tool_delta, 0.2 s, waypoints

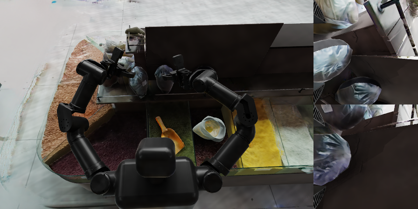R 73 878 843, -39 53 76, 89 0 46, 94. L -166 874 850, 49 64 59, 76 2 -65, 94. Camera 1363, 0 83 56, 100 0 0

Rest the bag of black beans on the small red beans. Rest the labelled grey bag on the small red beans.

R500497524502500500500 L496504522499500500499
